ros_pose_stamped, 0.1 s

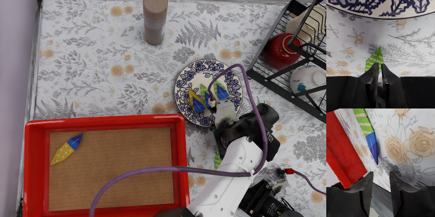R 134 -28 26, 45 61 -65, -38 -53 -76, 28. L 263 -3 29, -1 1 -100, 28 -96 -1, 6. Camera 294 213 723, 13 -5 -99, 2 -100 5
right_pose: {position: {x: 0.1339, y: -0.0281, z: 0.0257}, orientation: {x: -0.865, y: 0.281, z: -0.129, w: 0.396}}
right_gripper: {position: 0.0284}
left_pose: {position: {x: 0.2629, y: -0.0027, z: 0.0294}, orientation: {x: -0.990, y: -0.139, z: 0.002, w: 0.006}}
left_gripper: {position: 0.0055}

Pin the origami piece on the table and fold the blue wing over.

right_pose: {position: {x: 0.1386, y: -0.0231, z: 0.0231}, orientation: {x: -0.864, y: 0.285, z: -0.131, w: 0.394}}
right_gripper: {position: 0.0275}
left_pose: {position: {x: 0.2701, y: 0.0004, z: 0.0238}, orientation: {x: -0.991, y: -0.137, z: 0.003, w: 0.005}}
left_gripper: {position: 0.0048}
